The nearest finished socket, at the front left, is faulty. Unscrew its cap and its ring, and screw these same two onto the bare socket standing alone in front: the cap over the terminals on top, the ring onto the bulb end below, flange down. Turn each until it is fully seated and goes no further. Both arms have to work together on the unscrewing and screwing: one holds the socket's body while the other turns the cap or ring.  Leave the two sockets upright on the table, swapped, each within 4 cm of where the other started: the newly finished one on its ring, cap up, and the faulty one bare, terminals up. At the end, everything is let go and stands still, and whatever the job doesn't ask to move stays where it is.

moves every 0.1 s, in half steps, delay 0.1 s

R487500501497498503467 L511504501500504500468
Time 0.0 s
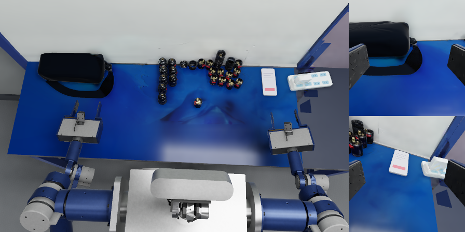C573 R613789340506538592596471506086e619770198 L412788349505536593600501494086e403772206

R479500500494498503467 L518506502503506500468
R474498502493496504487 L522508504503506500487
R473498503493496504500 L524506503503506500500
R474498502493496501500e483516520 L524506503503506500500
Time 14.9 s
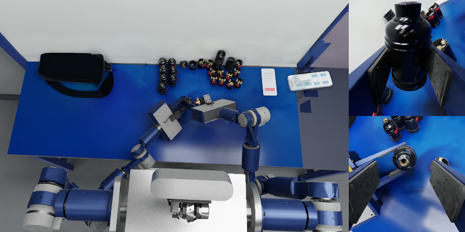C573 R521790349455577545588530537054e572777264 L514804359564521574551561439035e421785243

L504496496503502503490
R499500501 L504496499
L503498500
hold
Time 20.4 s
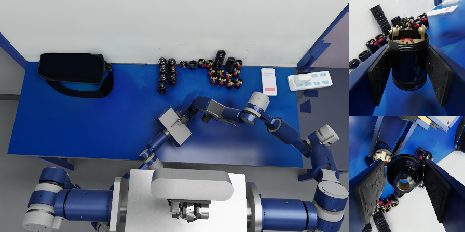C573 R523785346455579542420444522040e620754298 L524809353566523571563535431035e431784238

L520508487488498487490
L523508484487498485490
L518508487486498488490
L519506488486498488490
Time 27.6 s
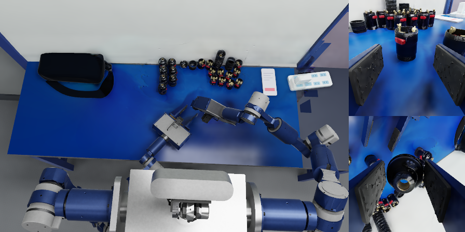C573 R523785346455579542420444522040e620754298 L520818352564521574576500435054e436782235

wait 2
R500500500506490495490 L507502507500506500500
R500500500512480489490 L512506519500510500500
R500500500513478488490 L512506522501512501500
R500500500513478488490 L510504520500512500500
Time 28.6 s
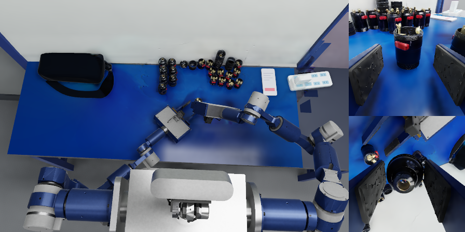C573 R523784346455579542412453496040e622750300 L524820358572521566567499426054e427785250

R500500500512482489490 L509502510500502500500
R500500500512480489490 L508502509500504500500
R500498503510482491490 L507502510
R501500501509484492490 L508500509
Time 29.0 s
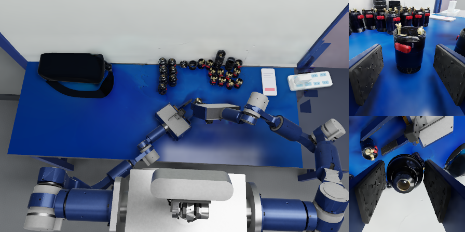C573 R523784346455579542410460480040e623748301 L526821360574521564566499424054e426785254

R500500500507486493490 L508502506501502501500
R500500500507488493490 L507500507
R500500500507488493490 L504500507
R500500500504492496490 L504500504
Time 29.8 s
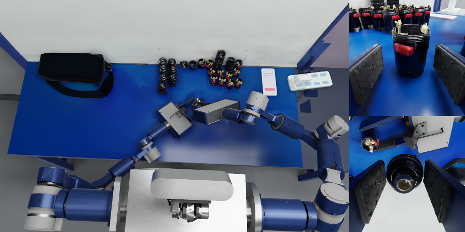C573 R523784346455579542413473459040e625744303 L528822362575521563565500424054e428784258

R500500500510482491490 L505502506
R500500500510482491490 L507502507
R501500501510482491490 L507502505
R501500501507488493490 L506500503
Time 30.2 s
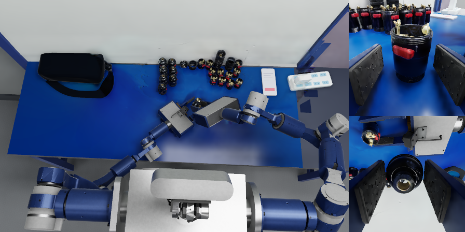C573 R523784345455579542418483445040e626742304 L529823363575521563565500424054e429784259

R500500500519468483490 L501498501500502500460
R500500500531444469490 L499498501500502500460e493500507
R500498503519464480490 L499500501500500500466
R501498501504492496490e505482506 L500500500500500500466
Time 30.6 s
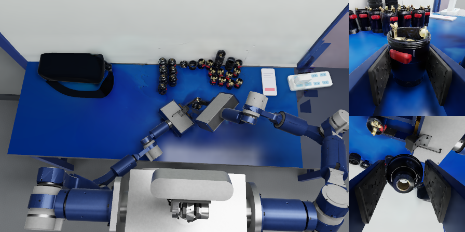C573 R523784346455579542434503425040e627738306 L529822364575521563564499423034e430783260

Re504490504 L500500500500500500466
hold
hold
hold
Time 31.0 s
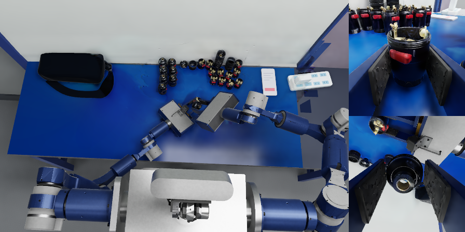C573 R523784346455579542436505423040e628736306 L529822364575521563564500423034e429784260

L495490494
R500500500501500501490 L488482489
R499500501504500502490 L485480487
Re508472509 L488486489
Re508462512 L486486491503500503490
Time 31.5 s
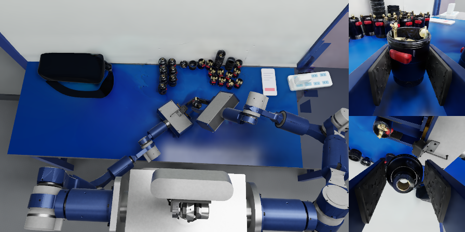C573 R523784346455578543436505424040e628736306 L527818362575520563564500423034e426784258

L483482491505500506490
L482482489508500509490
L483482491508500509490
R496510504e502472509 L481484493512500513490
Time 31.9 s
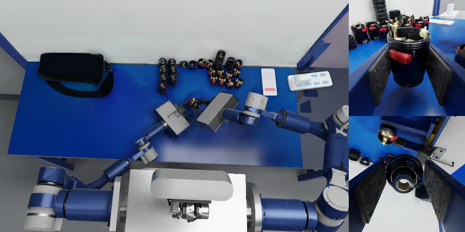C573 R523784346455578543436505424040e629732308 L524814360574521564564505424034e422785255

R494516508e498474510 L480484496519500518490
R495512510 L486488496515500516490
R495512507 L487490498515498516490
R494514505 L484488501519498518490
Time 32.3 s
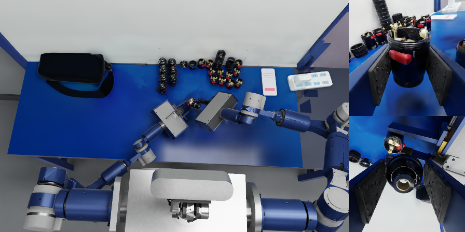C573 R522787347455578544435505424040e629730309 L521811359572522566563522425034e420786252

R496510504e498482507 L486494499515500513490
R497508506e498476510 L489492499513500515490
R497508508 L487492501515498516490
R495510507 L487492501516498515490
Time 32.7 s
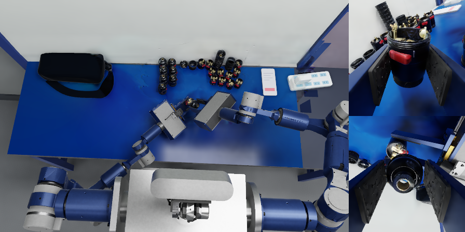C573 R521789348455578544435505424040e628728310 L518809360569522569559538429034e420786250

R497506503 L493496498508500509490
R499506501e498482507 L494494500507500507490
R498506504e498478507 L493492501511500509490
R498506507 L492494500511500512490
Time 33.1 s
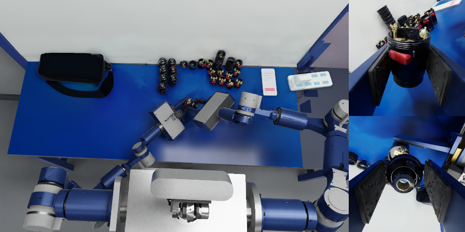C573 R521791349455578544436506424040e627728310 L517808359567522571556548432034e420786247

R498506504 L492496500509500510490
R500506503 L493494501510500508490
R499504501 L496494498505498506490
R500504503e498480507 L500494497504498504490
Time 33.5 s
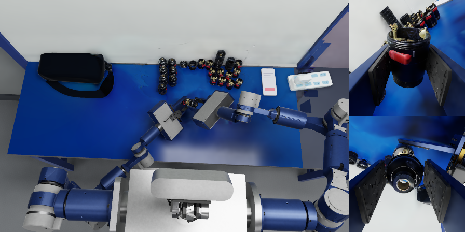C573 R520791350455578544435505424040e626727311 L515807359565522573553556436034e420786246

R500504503e498478507 L502492496
R498502504 L500492497503500503490
R500504503 L500494497504500504490
R500504503 L500494497504500504490
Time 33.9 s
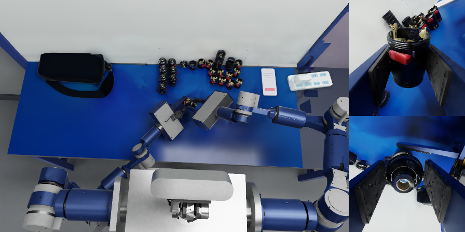C573 R519792350455578544435506424040e626725311 L515804359564521574552559438034e421785245

R500504503 L500494497
R500504503 L500492497504500504490
R500504503e498484504 L500494497
Re500482506
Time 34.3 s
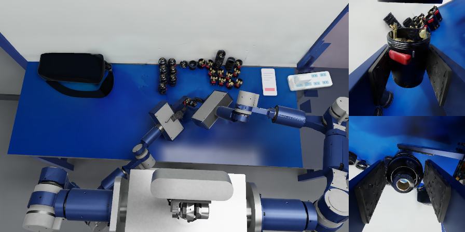C573 R519793351455578544435505424040e625725311 L515803358564521574550561439034e421785244

hold
hold
hold
hold
hold
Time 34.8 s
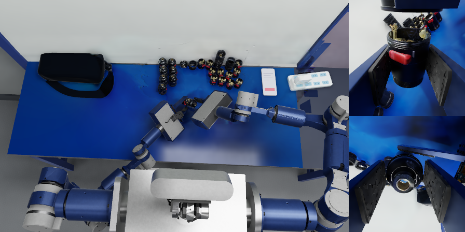C573 R519793351455578544436506424040e625724312 L515803358564521574550562440034e421785244

hold
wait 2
R499502501500502500505
R496504504
R494506505500502497500
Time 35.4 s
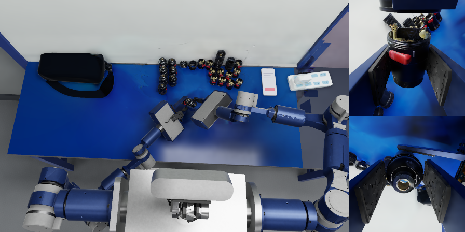C573 R519793351455578544435505424040e625723312 L515803358564521574550562440034e421785244

R494506505
R496504504500502497500
R498504504
R497504503
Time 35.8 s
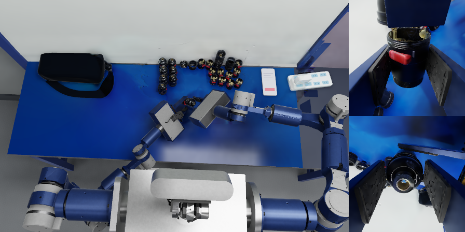C573 R518794352457578545434507425040e622724313 L515803358564521574550562440034e421785244

R496506504e494490505
R496506504e493490504
R497502503
R497504503
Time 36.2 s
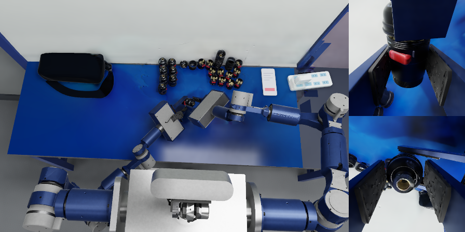C573 R518796353458579545434507425040e621723314 L515803358564521574550562440034e421785244

R496506504
R496508504
R497504503
hold
